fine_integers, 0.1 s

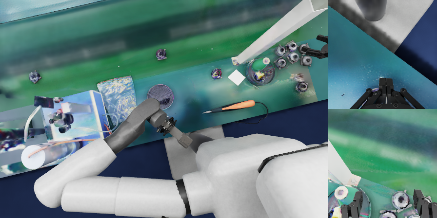R 361 -433 199, 74 32 -59, 38 -93 -3, 72. L 155 177 36, -31 -22 -93, -59 81 0, 1. Camera 209 202 835, 6 -2 -100, -23 -97 0
36100,-43297,19941,-25872,-4865,-13136,7240,15536,17698,3571,8513,-26343,1669,108

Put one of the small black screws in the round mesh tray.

36100,-43297,19941,-25872,-4865,-13136,7240,16930,17743,3848,8865,-26265,1650,0
